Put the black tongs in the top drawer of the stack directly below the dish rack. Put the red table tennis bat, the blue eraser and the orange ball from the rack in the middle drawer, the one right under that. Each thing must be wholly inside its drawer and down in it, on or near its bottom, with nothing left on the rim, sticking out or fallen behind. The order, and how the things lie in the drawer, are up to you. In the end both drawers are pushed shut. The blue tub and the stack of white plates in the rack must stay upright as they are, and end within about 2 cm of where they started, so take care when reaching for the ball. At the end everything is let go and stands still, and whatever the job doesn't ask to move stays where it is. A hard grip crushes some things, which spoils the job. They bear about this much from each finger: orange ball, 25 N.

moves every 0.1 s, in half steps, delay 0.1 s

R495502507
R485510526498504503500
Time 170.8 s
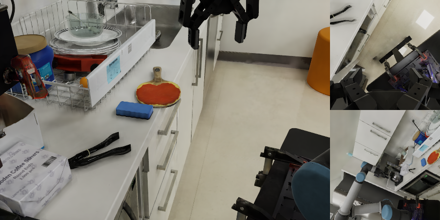C533 R527563399501600499594499534085

R469522556494506505500
R453538589490510510500
R442554620488512514500
R441572646488516518500
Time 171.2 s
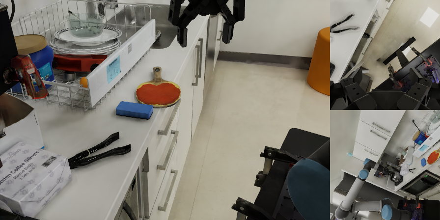C533 R521567411497600496595505530085

R446590671486518520500
R457610691487520523500
R472628704487522525500
R493646711489524526500
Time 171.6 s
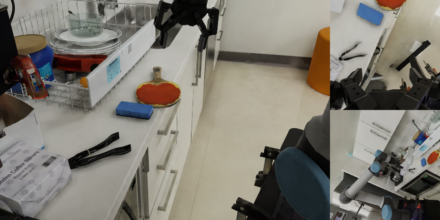C533 R511584442482598489596519518085

R515664709490524529500
R537676700492524529500
R555684681494524530500
R571686662495524528500
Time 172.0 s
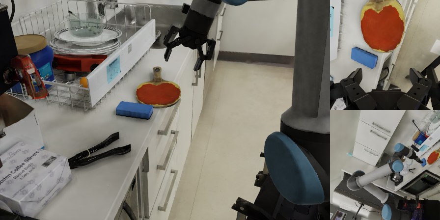C533 R515613480463592488593537502085

R580684637498524528500
R587674613499522526500
R585660588500520524500
R577642565501518520500
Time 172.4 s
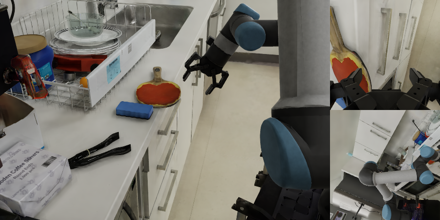C533 R529645505447584494584553489085

R564618544501514516500
R550588527502510511500
R531554511502506508500
R513526502
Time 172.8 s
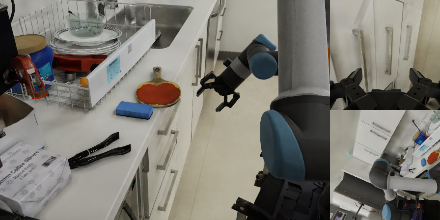C533 R540665513438579500578561483085

R504510498
R501504496
R501504496
R501504496
R499504497
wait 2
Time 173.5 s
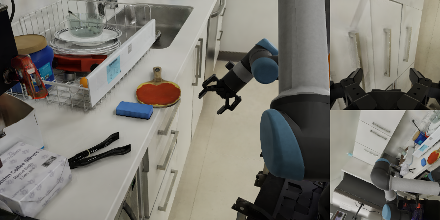C533 R541667514438578501577562482085

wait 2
R492518504
R474568521
R446632536
R424686537
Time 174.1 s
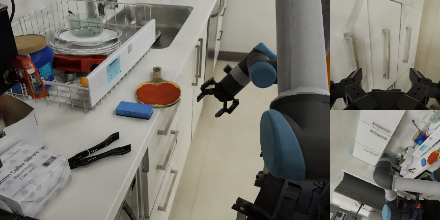C533 R539674516437578501577562482085

R415704522
R423686503
R446628494
R473560496
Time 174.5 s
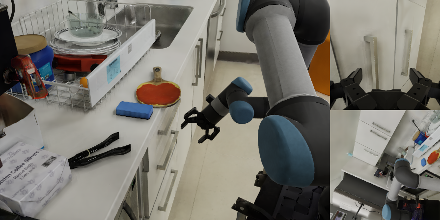C533 R525708519437578501577562482085

R493514500
hold
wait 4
R489506502
R479514503
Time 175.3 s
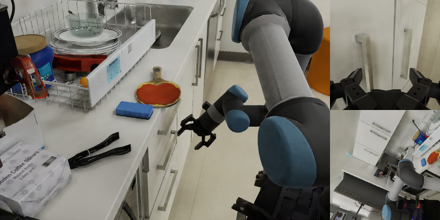C533 R523713518437578501577562482085

R473520501
R474522502
R476522500
R478520500
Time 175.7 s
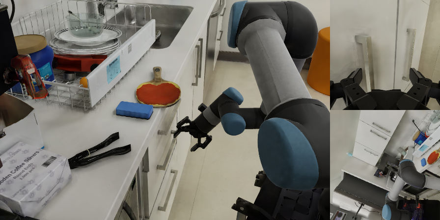C533 R519716519437578501577562482085

R482518498
R486518500
R487518501
R490514500
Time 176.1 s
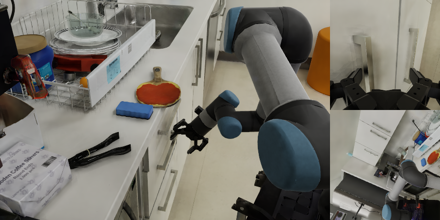C533 R515719519437578501577562482085

R493512500
R504508498
R513506495
R525502493
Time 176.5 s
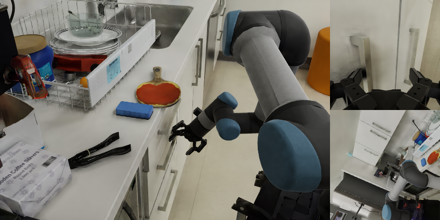C533 R515721519437578501577562482085

R530500491
R534500492
R534500492
R534500492
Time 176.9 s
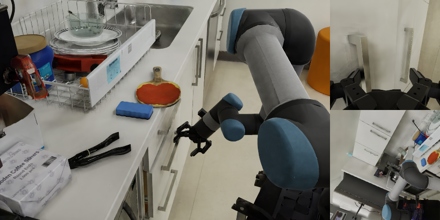C533 R520721517437578501576562482085

R537500492
R537500492
R537500492
R526500494
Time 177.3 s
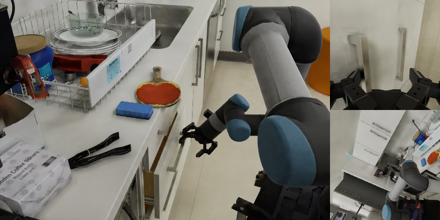C533 R525721516437578501576562482085

R526500494
R529498493
R537498492
R537498492
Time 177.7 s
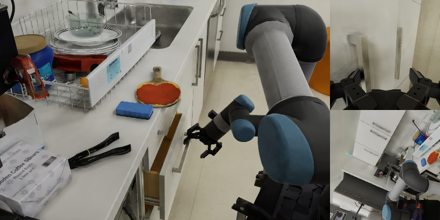C533 R530721515437578501576562482085

R536498493
R536498493
R537498492
R537498492
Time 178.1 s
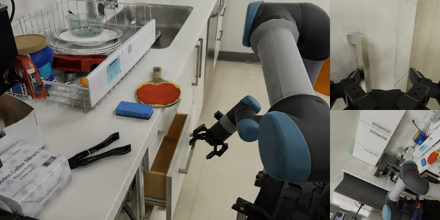C533 R536721513437578501576562482085

R528498495
R527498496
R529498496
R536498493
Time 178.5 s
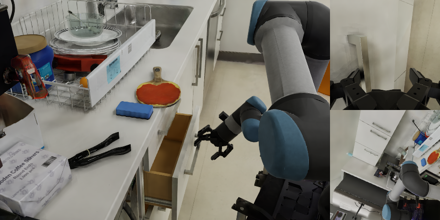C533 R540721512437578501576562482085

R537498492
R537498492
R537498492
R536498493
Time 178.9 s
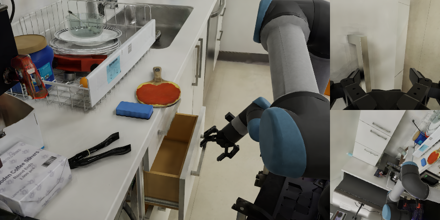C533 R546721511437578501576562482085

R536498493
R528498495
R528498495
R531498494
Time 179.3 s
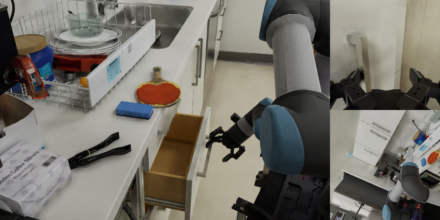C533 R551721509437578501576562482085

R536498493
R536498493
R536498493
R539498493
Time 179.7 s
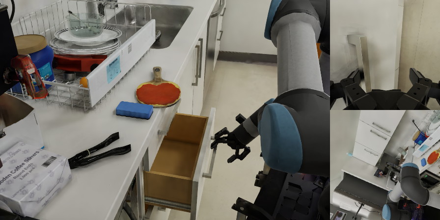C533 R557721508437578501576562482085

R539498493
R539498493
R528498495
R528498495
